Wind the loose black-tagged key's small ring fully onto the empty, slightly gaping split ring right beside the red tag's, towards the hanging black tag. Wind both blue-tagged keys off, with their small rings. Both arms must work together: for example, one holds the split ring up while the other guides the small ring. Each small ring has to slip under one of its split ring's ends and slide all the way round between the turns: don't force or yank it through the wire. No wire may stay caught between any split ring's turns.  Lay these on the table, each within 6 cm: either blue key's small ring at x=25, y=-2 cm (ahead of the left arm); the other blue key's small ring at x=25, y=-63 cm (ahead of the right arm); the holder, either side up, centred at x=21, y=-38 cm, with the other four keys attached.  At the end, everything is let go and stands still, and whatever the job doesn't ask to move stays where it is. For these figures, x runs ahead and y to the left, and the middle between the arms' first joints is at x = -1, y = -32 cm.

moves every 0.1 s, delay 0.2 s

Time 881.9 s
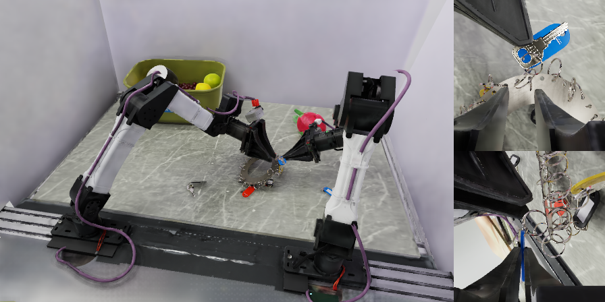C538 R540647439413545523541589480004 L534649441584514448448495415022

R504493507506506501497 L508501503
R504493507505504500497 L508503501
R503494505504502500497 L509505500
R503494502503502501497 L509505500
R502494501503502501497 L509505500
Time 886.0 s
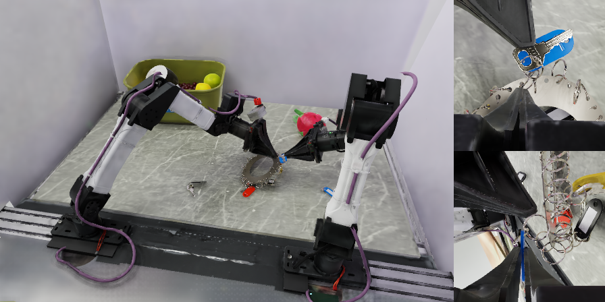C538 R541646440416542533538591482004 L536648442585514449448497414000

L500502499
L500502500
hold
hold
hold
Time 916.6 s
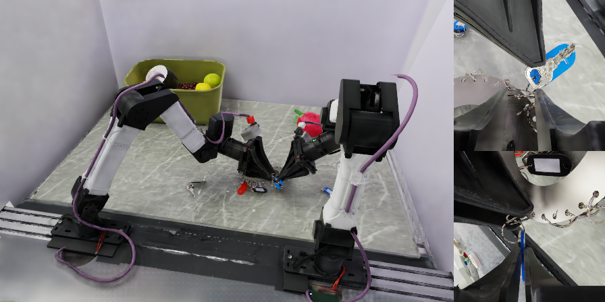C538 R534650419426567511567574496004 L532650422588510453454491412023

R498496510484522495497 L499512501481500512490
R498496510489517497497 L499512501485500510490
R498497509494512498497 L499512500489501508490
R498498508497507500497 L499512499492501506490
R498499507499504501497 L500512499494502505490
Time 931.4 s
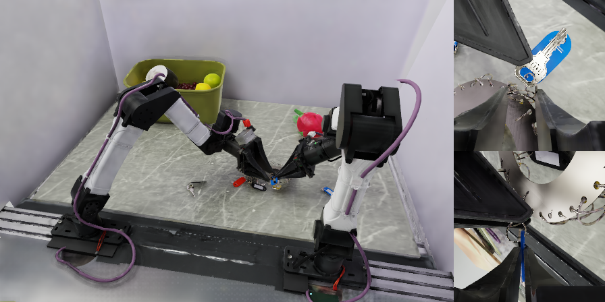C538 R533651421426564520558576471004 L530652422576510436435516425023

R497506494514488503497
R497506495510490503497
R497505495507493503497
R497504495503496502497
R497502496502498502497
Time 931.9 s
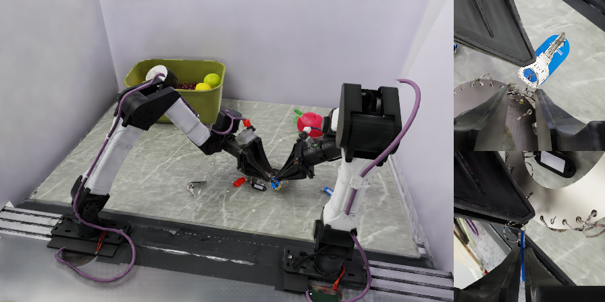C538 R532652420423560520560580490004 L530652422576510436436516425023

R497502496
R497502496
R498502496
R498501497
R499501498
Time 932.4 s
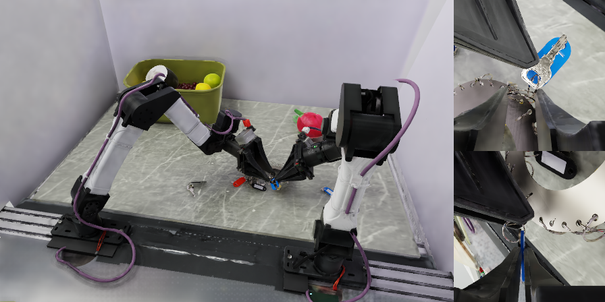C538 R532652420422559520559581494004 L530652422576510436436516425023

R499500498
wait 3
R502499498496503499497 L502500501497498503490
R503497497492505498497 L503500500494497505490
R504496497489508497497 L505500500491497508490
R505495497487510496497 L505500500490496509490
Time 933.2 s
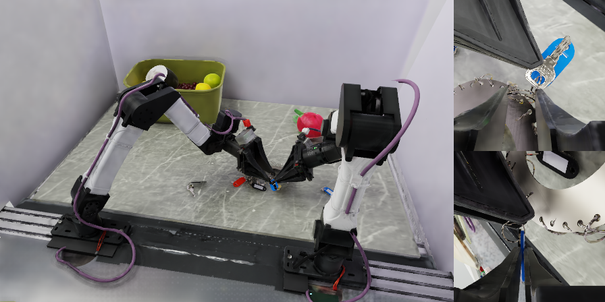C538 R531653420421558520558581494004 L530652422577510437436515425023

R506495497485511495497 L506500500489496510490
R507495496484512494497 L506501500488496510490
R508495497484512493497 L507501500487496510490
R508494500485512492497 L507502501487496510490
R509493502486512491497 L507503501486495511490
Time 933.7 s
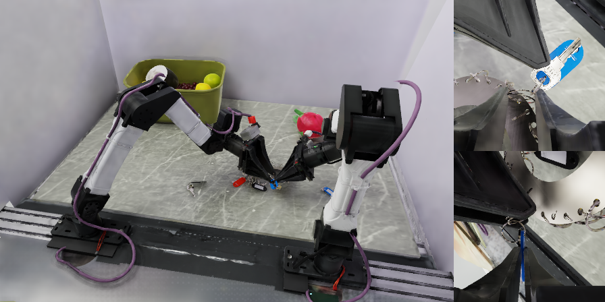C538 R532651418424562519558579478004 L531651422578511438438499422023

R509493503487512490497 L507505501486495511490
R509493503487511490497 L507507500486495511490
R509493503487511490497 L507508499486496511490
R509495503490509492497 L506508499489497508490
R507497503493507493497 L505508499492498506490
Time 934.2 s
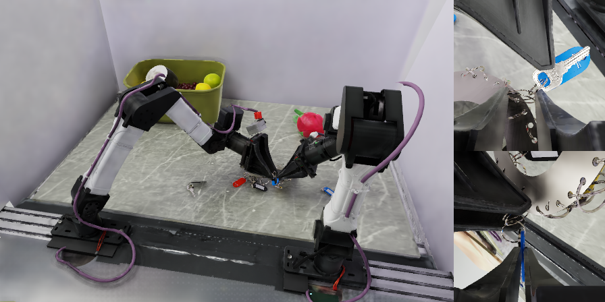C538 R533649419429568519559572463004 L533650422580510441443483420023

R506497502496504494497 L504508499495499504490
R505497503497503495497 L504507499497499503490
R505497503498503495497 L504507500
R505497503498502495497 L503507500
R504498503499502496497 L503507500
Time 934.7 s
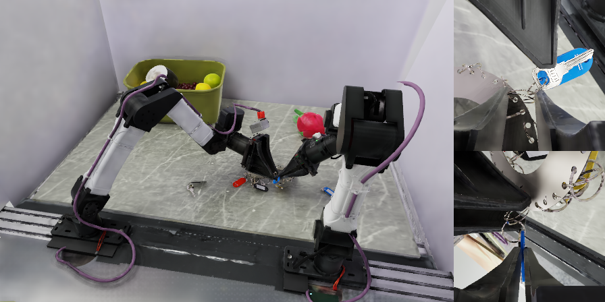C538 R535649419432571518559567456004 L534650422581510442445475420023

R502499502 L501506500
L500504500
L499503500
L499503500
L499503500
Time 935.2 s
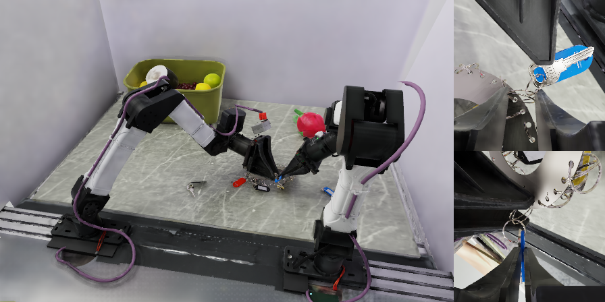C538 R536649420436574519561564453004 L534651422580510442446474420023

L499503501
L499503500
L499502500
L499502500
L499502501
L499502500
L499502500
L499502500
L499502500500500500509
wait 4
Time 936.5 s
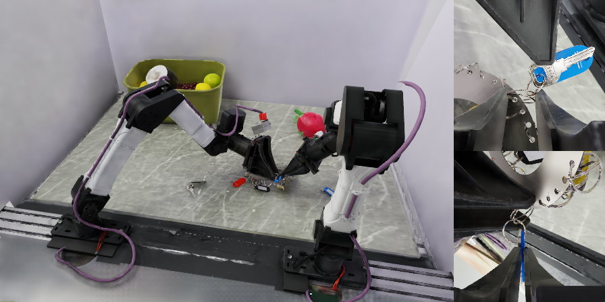C538 R536649420436575519561564453004 L535651422580510442446474420023

L499501499500500500514
hold
L499501499500500500496
L500499499500501500487
L500498499500501500490
hold
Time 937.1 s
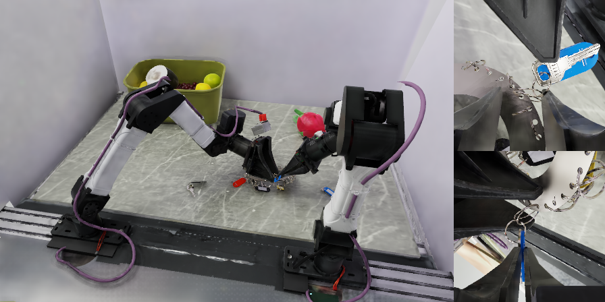C538 R535648420435574519561565454004 L534652422580510441445473421024

hold
hold
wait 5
R501500500 L500499501503500498504
R502500501 L500499500506500496500
R503500502 L500498500508501494506
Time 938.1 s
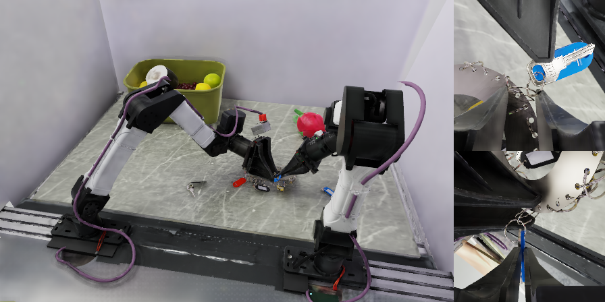C538 R535648420435574519561565454004 L534652422580511441445473421024

R503500504 L500498500510501492500
R503500504 L499497500513501490500
R503500505500498500497 L498497499515501488500
R503500505 L498497498517501487500
R503500506500497501497 L498496497519501486500
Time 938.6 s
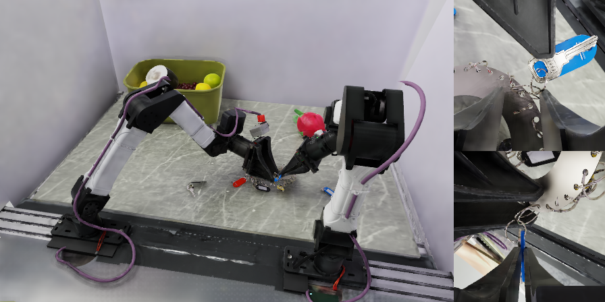C538 R536648420436574519561564454004 L534653422580511441443486419030

R503499507501497501497 L498495497519501486500
R504499508501497501497 L498495497520501485500
R503499506 L498495498515501489500
R503499505 L499495498510500492500
R502500504 L499495498506500495500
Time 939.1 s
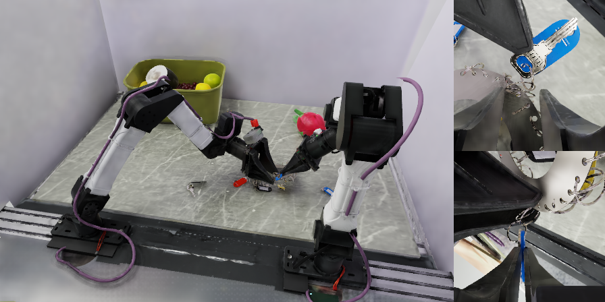C538 R536648421435575516563564456004 L534653422580511442441507420030

R501500503 L499494498503500497500
R501500503 L499495498502500498500
R501500503 L498495497
R501500503 L498495497
R501500502 L499494498
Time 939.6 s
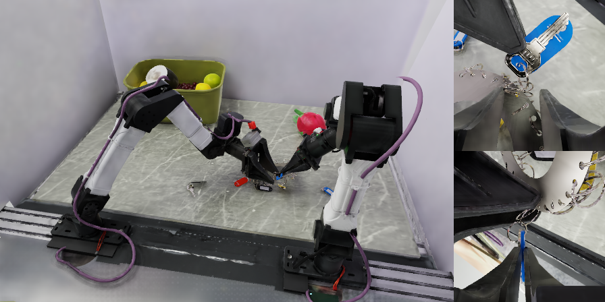C538 R537648422435574516563564456004 L534653422581511442441514421030

L501492499
L501492499
L501493499
L501494499
R501502500 L501494500
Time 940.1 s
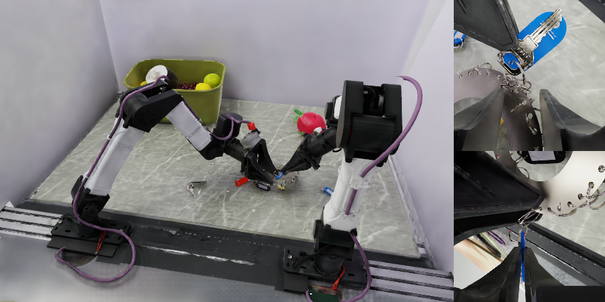C538 R537648422434573516562565457004 L533654422581512443442515420030

R501502500 L501495500
R501502500 L500495500
R501502500 L500496500
R501502500 L500497500
R501502500 L500498500
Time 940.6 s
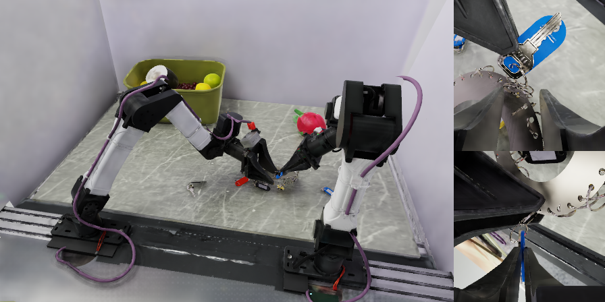C538 R537647422434573516562566457004 L534653421581512443442515420030

R501502500
R501502500
R501502500
R501502500
R501502500
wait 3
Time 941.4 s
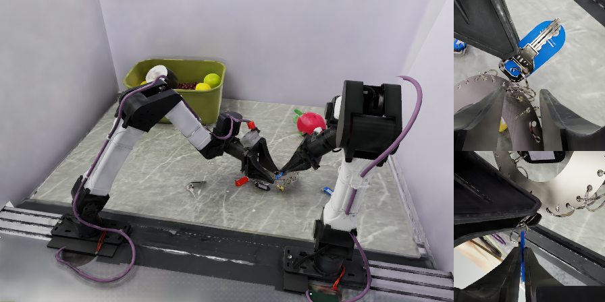C538 R537648422434573516562565456004 L534652421581511442441516421030

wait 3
L500500501502502499500
L500499501505504498500
L500499501507506497500
L501499501508507497500
L500499500509508497500
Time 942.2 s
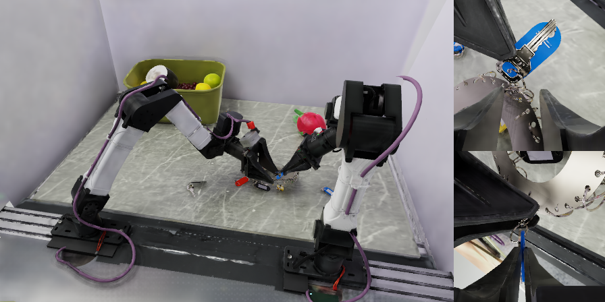C538 R537648422434574516562565456004 L534652421580511441440518422030

L499500500509508497500
L497501499506506498500
L497501499504504499500
L497501499502503500500
L498500501
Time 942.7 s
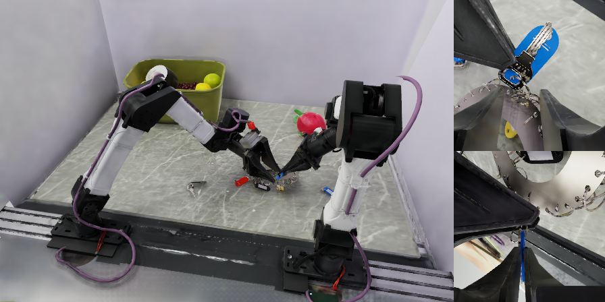C538 R537648422434574516562565456004 L534651421575513436435527429030

L499499501
L499499502
L499499501
L499499502
L499499502
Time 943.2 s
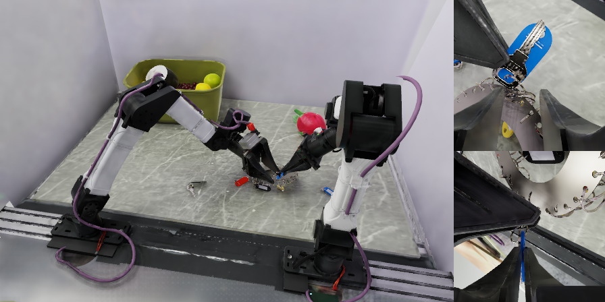C538 R537648422434574516562565456004 L534652420574514434433528431030

L499499502
L500498502
L500498502
L500498502
hold
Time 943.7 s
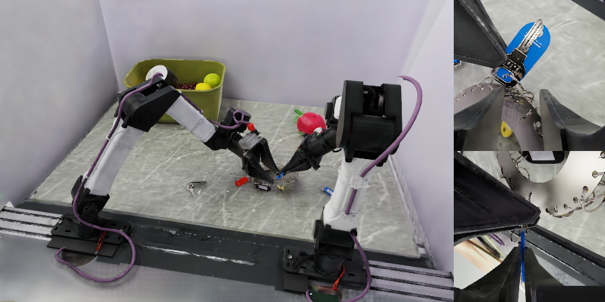C538 R537648422434574516562565456004 L534652420574515434433527431030

hold
hold
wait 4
L500500499500500500495
L500499498500500500495
L500499498500500500492
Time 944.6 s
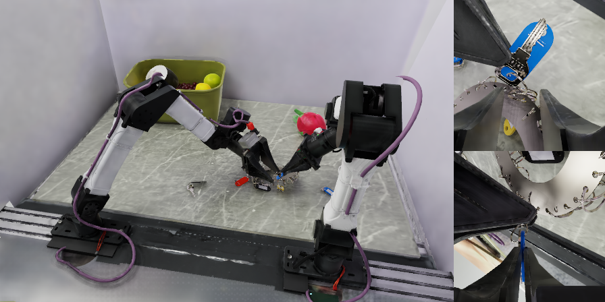C538 R537648422434574516562565456004 L534651421574514434433528431030

L500499498
L500500498
L500500498
hold
L500500498
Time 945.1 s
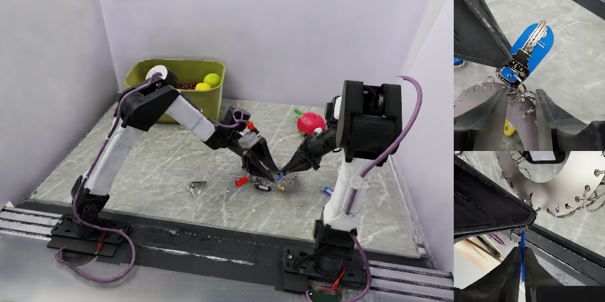C538 R537648422434574516562565456004 L534651421574514434433528431024

L500501498500500500495
L500501498500500500505
hold
L500501498
L500502499
L499502499500499500504
L499502500
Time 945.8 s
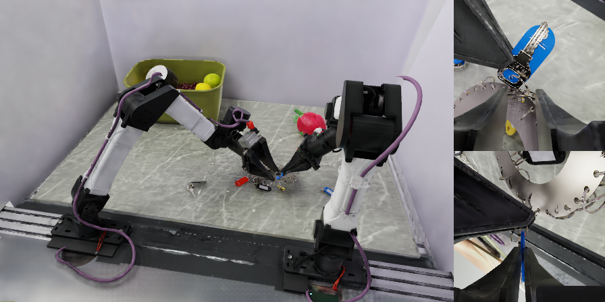C538 R537648422434574516562565456004 L534651421574514434433528431023

L499502500
hold
hold
L501501501500500500490
hold
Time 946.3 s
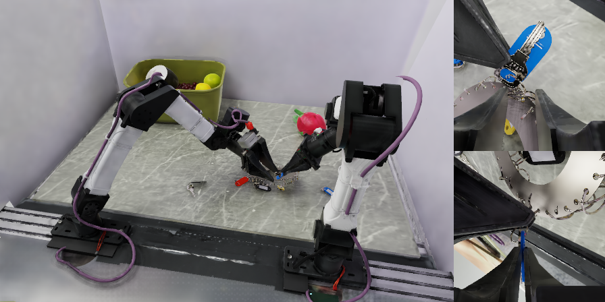C538 R537648422434574516562565456004 L533651421574514434434528431023

hold
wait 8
R500500499 L501501501495499504490
L502501501491497508490
R500500498 L502501501487496512490
R500500498 L503501501484496514490
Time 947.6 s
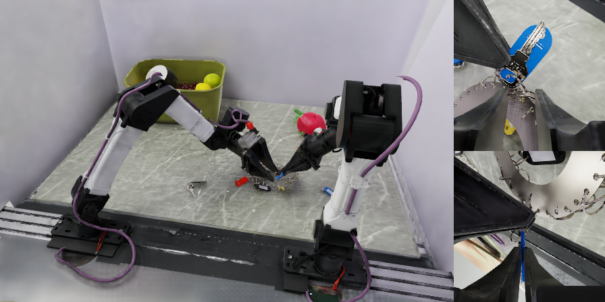C538 R537648422434574516562565456004 L533651421574514434433526430023

R501500497 L503502502483496515490
R501499497 L503503501482496515490
R501499497 L502506501482495516490
R501499497 L503508501482495517490
R502498498 L503509502482495516490
